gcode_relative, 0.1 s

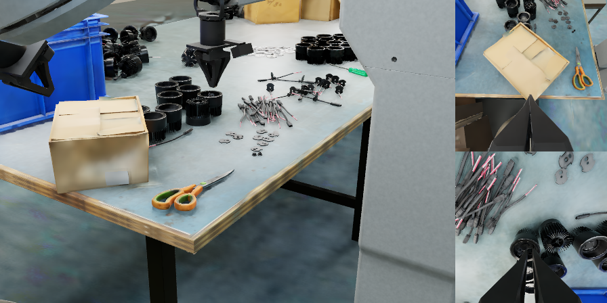R 545 -175 86, 1 0 -100, 17 99 0, 8. L 542 285 182, 2 -64 -77, -100 -4 0, 0. Camera -167 820 426, 52 -76 -39, -83 -56 0

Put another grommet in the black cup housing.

T1 G91 G1 X0.1 Y-0.8 Z-2.9 A0.0 B0.0 C0.0 S0.0
